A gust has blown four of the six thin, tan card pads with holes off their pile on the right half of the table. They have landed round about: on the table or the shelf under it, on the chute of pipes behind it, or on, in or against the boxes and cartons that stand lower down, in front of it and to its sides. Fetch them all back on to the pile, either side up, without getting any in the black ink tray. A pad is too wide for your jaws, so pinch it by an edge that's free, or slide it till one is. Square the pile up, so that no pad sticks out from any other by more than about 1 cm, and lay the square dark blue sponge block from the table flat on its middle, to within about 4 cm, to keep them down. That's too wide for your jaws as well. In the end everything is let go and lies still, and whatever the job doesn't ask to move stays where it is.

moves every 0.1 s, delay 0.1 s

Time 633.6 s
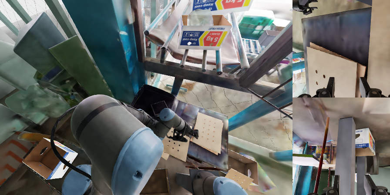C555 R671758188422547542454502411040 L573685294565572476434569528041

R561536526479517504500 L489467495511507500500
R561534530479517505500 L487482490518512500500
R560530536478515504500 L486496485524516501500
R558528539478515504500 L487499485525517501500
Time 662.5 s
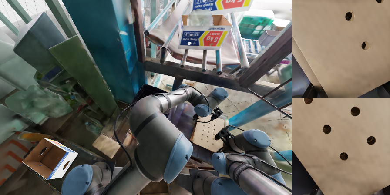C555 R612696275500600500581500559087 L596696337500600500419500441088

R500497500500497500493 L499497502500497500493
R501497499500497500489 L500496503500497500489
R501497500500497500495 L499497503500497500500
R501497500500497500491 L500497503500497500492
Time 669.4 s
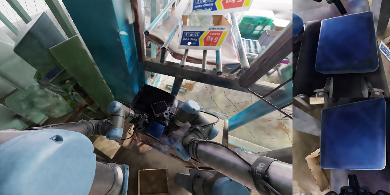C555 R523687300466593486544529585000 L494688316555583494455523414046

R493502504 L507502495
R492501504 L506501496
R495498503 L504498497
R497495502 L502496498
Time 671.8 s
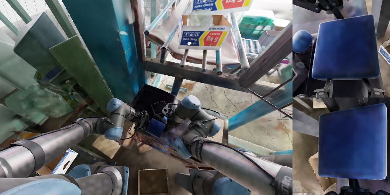C555 R523676301466593486544529585000 L498677314555583494455523414046

R528492489503500499500 L529492487
R541494485505500498500 L542495483
R547495484505500498500 L548496481
R557497483506500498500 L558499481499500499500
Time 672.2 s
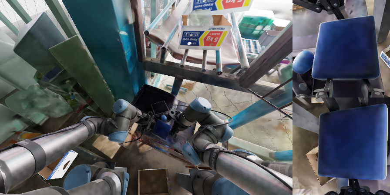C555 R536673296468594490545524586000 L511674309555583494455523414046

R560498484506500498500 L561499482
R565498487506500497500 L566500486
R567499490506500497500 L568500488
R569500495506500497500 L569501493499501499500
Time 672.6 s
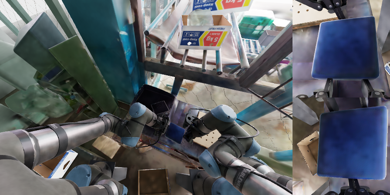C555 R558673291472596497545516588000 L533674303555583494456523413046

R569500497507500497500 L569501495
R568500502507500497500 L569500501
R568500505507500497500 L570500504
R567501511506500497500 L568502509
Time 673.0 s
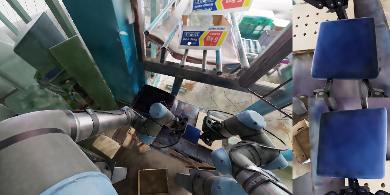C555 R583673290475597505546507589000 L558674303556582493455523414046

R565502513506500497500 L566504512
R558505516505500497500 L558507514499500499500
R552508515505500498500 L552508514
R541510515504500498500 L541511512
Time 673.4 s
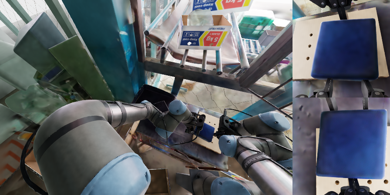C555 R605674295479597512546499589000 L580676308557582492456523413046

R534511512503500498500 L535511511
R523511510 L524513509
R519512508502500499500 L519513507
R511511505 L511512504
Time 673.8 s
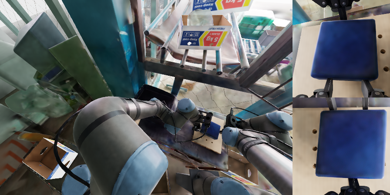C555 R615678299481597514546496589000 L590680312557582492455522413046

R506510503 L508510502
R501508500 L503508500
R500507500 L502507500
R499504499 L500504499
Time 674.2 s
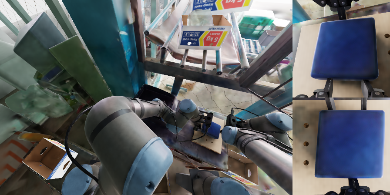C555 R617681300481597516546494589000 L592682312557582492456523413046

R499503499 L500503499
R499501499
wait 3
R502501498 L497501501
R505501496 L494501502
R508497495 L491496504
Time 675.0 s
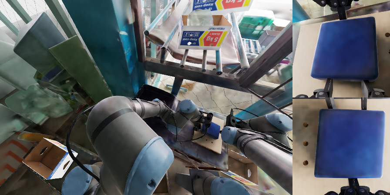C555 R617682299481597516546495589000 L591684312557582492455522413046

R509492495 L491491506
R509479497500500500540 L492478505500500500540
R508470497500500500540 L492470505500500500540
R506458499500500500540 L494458504500500500540
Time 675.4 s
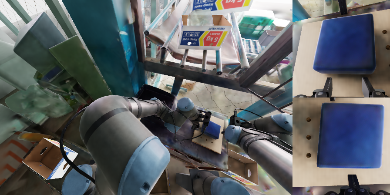C555 R620676298481597515546495589012 L588678313557582491455522413061

R504455499500500500540 L496454504500500499527
R503455500501500500540 L498454503500500499515
R502459499501500500540 L498457503
R501475500500500499540 L499474502
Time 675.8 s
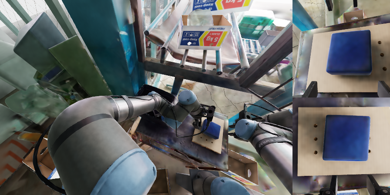C555 R621661297480597516546495589059 L587663314557582491455522413088

R501489500500500499528 L500487502
R501500500500500499516 L500499502
L500499502
hold
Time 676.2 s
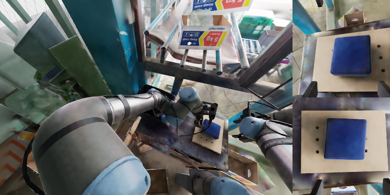C555 R621658297481597516546495589087 L587660314557581491455522413088

hold
hold
hold
hold
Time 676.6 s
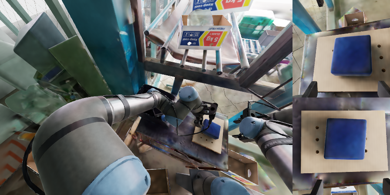C555 R621658297481597516546495589087 L587659315557581491455522413088

hold
hold
hold
hold
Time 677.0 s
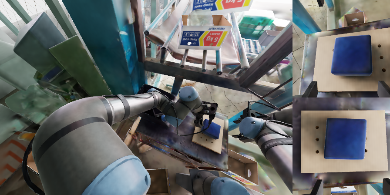C555 R621658297481597516546495589087 L587659315557581491455522413088

hold
hold
hold
hold
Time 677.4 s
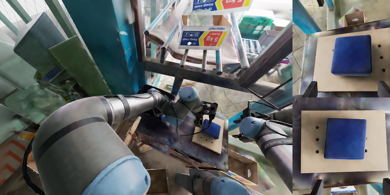C555 R621658297481597516546495589087 L587659315557581491455522413088

done
